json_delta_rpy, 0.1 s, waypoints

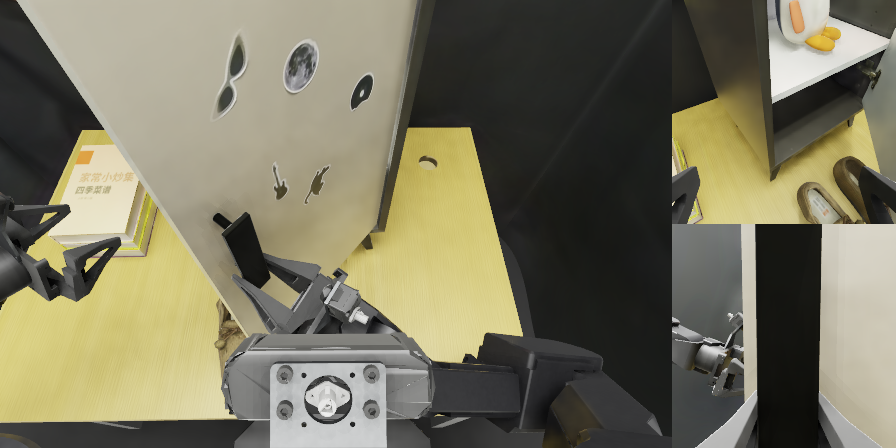R 244 88 492, 47 81 34, 86 -51 0, 30. L 338 334 424, 79 -48 -37, -52 -85 0, 98. Camera 61 -1 886, 52 -1 -85, -1 -100 1

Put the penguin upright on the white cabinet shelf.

{"right": {"position": {"x": 40.3, "y": 49.8, "z": 0.0}, "rotation": {"roll": 0.6, "pitch": -0.1, "yaw": -3.9}, "grip": 0.00}, "left": {"position": {"x": 0.4, "y": -0.9, "z": 0.5}, "rotation": {"roll": 0.2, "pitch": 0.6, "yaw": 0.0}, "grip": 1.00}}
